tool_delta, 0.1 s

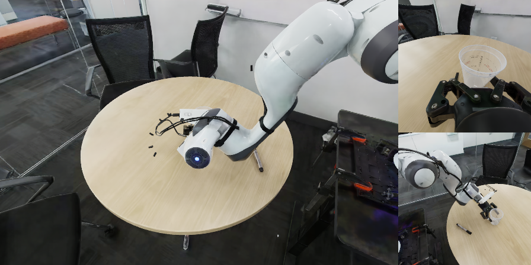R 19 593 639, 6 46 88, 100 -1 -6, 88. Camera 636, 1 70 71, 100 -1 0

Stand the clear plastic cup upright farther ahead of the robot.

R501502475500499501501
